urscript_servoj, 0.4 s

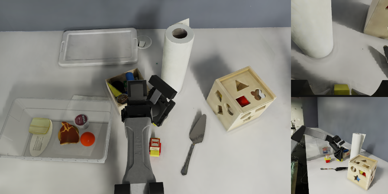R joints 1 123 102 -32 36 36, 521 -66 19, 49 -58 -65, -74 -67 4, 42. Camera 142 -8 780, 51 0 -86, -2 -100 -1
servoj([0.0255, 2.1459, 1.7745, -0.5665, 0.6349, 0.6344])
rq_move(111)

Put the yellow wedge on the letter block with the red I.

servoj([0.0255, 2.1472, 1.7753, -0.5665, 0.6349, 0.6355])
rq_move(154)
